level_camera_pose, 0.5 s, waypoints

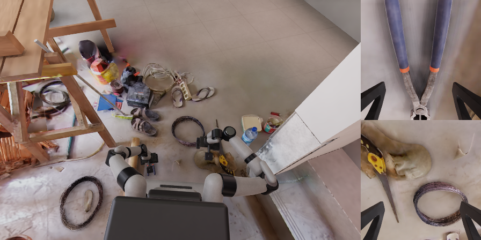R 190 1077 459, -1 100 1, -100 -1 8, 89. L -192 1376 468, -2 100 -1, -99 -2 -17, 79. Camera 1415, 2 85 52, 100 -3 0
R547769365499600501400499508089 L452844367498600499401498483079

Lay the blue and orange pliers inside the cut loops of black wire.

L452849367500600500402500482080
